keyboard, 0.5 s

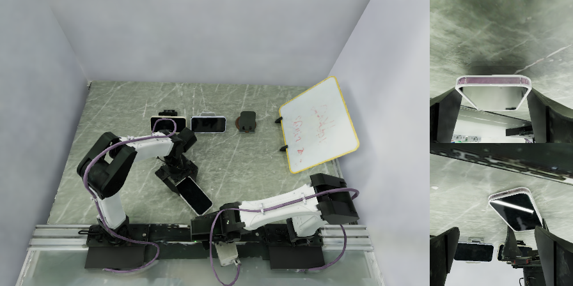R 46 878 252, -8 96 26, -95 1 -32, 87. L -64 936 382, 10 99 -10, 72 0 69, 76. Camera 965, 4 85 52, 100 -5 0

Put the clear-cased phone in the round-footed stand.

R> a22 f20 w12 L> d15 r19 w1 i8 e8 j6 x40
